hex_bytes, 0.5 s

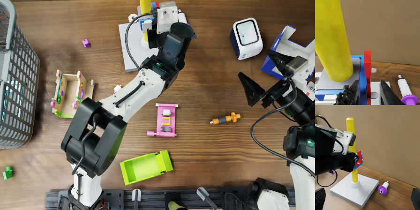R 241 592 279, -62 3 79, 79 0 62, 94. L 6 686 480, -18 27 95, 98 4 17, 20. Camera 903, 0 96 29, 100 0 0

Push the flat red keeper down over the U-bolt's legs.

8008008008008008001617F78078037FB7ED802CBB
